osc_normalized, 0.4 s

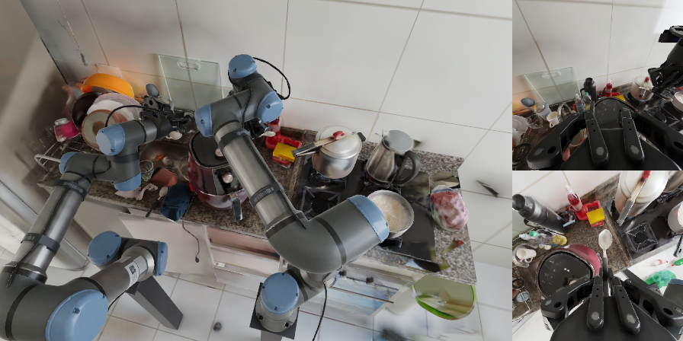R 447 -113 427, 16 -7 -98, -47 -88 -1, 12. L 412 117 486, 86 -29 -43, -32 -95 0, 43. Camera -301 -312 1227, 59 15 -79, 25 -97 0

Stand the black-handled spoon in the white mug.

[0.002, 0.030, 0.079, 0.013, 0.021, -0.036, 1.00, -0.296, -0.609, 0.008, -0.052, -0.119, -0.198, 0.01]
